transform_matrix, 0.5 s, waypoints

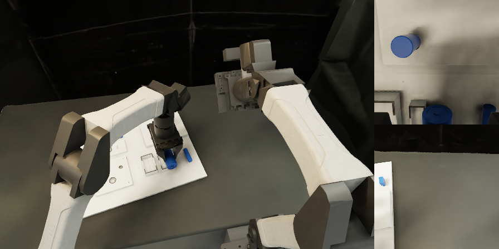R 331 -252 203, 71 0 -71, 0 -100 0, 74. L 302 -56 39, 9 2 -100, 17 -99 -1, 29. Camera -123 -30 716, 63 -12 -77, -18 -98 0
right matrix: 0.708 -0.005 0.707 0.331 -0.003 -1.000 -0.003 -0.252 0.707 0.000 -0.708 0.203; gripper: 0.074
left matrix: 0.981 0.168 0.092 0.302 0.166 -0.986 0.025 -0.056 0.095 -0.009 -0.995 0.039; gripper: 0.029

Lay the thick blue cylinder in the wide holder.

right matrix: 0.708 -0.005 0.706 0.331 -0.003 -1.000 -0.003 -0.252 0.706 0.000 -0.708 0.203
left matrix: 0.986 0.163 -0.044 0.295 0.163 -0.987 -0.008 0.010 -0.045 0.001 -0.999 0.080; gripper: 0.000
